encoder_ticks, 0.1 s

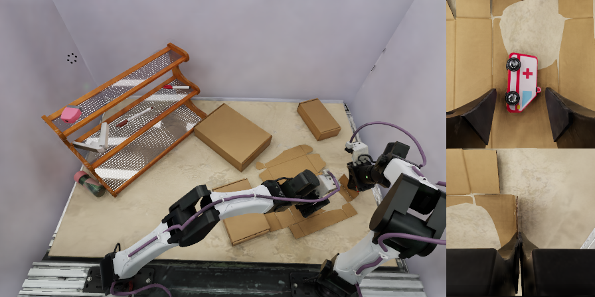R joints -32 102 64 -35 -24 -50, 327 -454 36, 44 20 -88, 38 -93 -2, 1. L joints -66 147 120 -9 0 1, 267 -301 27, 31 -74 -60, -92 -39 0, 60. Camera -89 -3 856, 56 1 -83, 3 -100 0
1689,3204,2777,1653,1775,1484,1,1294,3719,3408,1941,2052,2056,60

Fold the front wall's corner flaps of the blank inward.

1689,3204,2777,1653,1775,1484,0,1289,3646,3366,1961,2029,2007,60
